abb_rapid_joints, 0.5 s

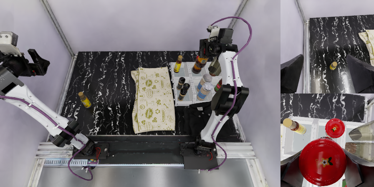R joints -10 109 110 -41 -12 -12, 510 -366 254, 77 8 -63, 12 -99 3, 66. L joints 55 82 127 -78 57 28, 249 439 475, 95 -9 -30, -9 -100 1, 86. Camera -189 13 951, 51 1 -86, 0 -100 -1
T_ROB_R: MoveAbsJ [-9.8,109.1,109.7,-41.3,-12.0,-12.5], vmax, fine, tool0;
T_ROB_R: g_MoveTo 66.0;
T_ROB_L: MoveAbsJ [54.9,82.0,127.2,-77.8,56.7,27.7], vmax, fine, tool0;
T_ROB_L: g_MoveTo 86.4;

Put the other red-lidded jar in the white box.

T_ROB_R: MoveAbsJ [-10.4,112.5,106.9,-40.1,-11.9,-11.9], vmax, fine, tool0;
T_ROB_R: g_MoveTo 25.0;
